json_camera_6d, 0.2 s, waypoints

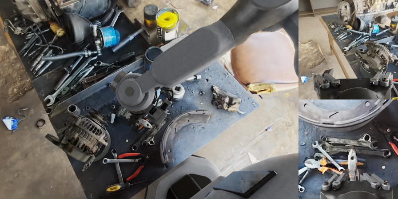R -35 84 752, -1 36 93, -57 76 -30, 21. L -323 277 417, -16 -56 81, 98 -18 8, 90. Camera 766, 1 -36 -93
{"right": {"position": [-0.035, 0.084, 0.752], "rotation": [0.821, 0.534, -0.202, -0.571, 0.763, -0.303], "gripper": 0.021}, "left": {"position": [-0.323, 0.277, 0.417], "rotation": [-0.102, -0.811, -0.577, 0.981, -0.178, 0.076], "gripper": 0.090}}

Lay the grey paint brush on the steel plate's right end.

{"right": {"position": [-0.031, 0.067, 0.716], "rotation": [0.821, 0.535, -0.199, -0.571, 0.762, -0.304], "gripper": 0.000}, "left": {"position": [-0.323, 0.277, 0.417], "rotation": [-0.102, -0.811, -0.577, 0.981, -0.178, 0.076], "gripper": 0.090}}
